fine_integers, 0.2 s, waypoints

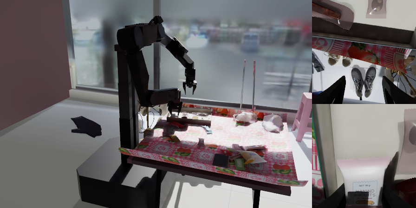R 288 153 34, -2 11 -99, 99 16 0, 45. L 348 340 144, 0 0 -100, -97 -24 0, 52. Base. Camera 745 -1612 778, -30 89 -34, 95 32 0
28830,15279,3389,-19772,-23242,-1089,4518,34785,33963,14392,-24709,19332,-27,5168,0,0,0

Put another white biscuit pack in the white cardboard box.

28398,15730,2983,-19805,-23110,-1172,4027,34797,33944,14408,-24712,19328,-55,5216,-2,0,-1
